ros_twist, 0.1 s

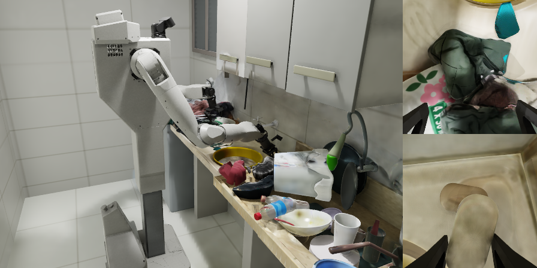R 735 -244 18, 53 -18 -83, -16 -98 11, 44. L 553 238 152, 26 0 -97, -96 -13 -26, 89. Base. Head 0 57. Camera -322 -1677 799, 35 87 -34, 93 -37 0

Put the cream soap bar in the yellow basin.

right_twist: {linear: {x: -0.054, y: 0.079, z: 0.042}, angular: {x: 0.08, y: -0.14, z: 0.40}}
right_gripper: {position: 0.022}
left_twist: {linear: {x: 0.000, y: 0.000, z: 0.000}, angular: {x: 0.00, y: 0.00, z: 0.00}}
left_gripper: {position: 0.089}
cmd_vel: {linear: {x: 0.000, y: 0.000}, angular: {z: 0.00}}
head: {pan: 0.00, tilt: 0.00}
